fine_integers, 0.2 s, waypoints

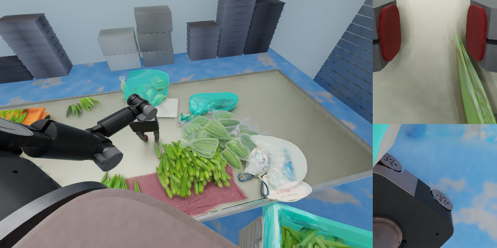R 143 -562 66, 0 0 -100, -79 -61 0, 106. L 492 562 14, 19 13 -97, 55 -84 -1, 52. Base. Head 30 48. Camera 66 41 862, 57 34 -74, 51 -86 -1
14328,-56209,6644,-28154,13853,-25,10600,49173,56243,1383,-29208,-8679,-3395,5210,0,0,0,5255,8393

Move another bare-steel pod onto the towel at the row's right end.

14274,-56147,6565,-28164,13969,-43,10580,49679,55381,3383,-28867,-10060,-2883,4834,0,0,18,5224,8371
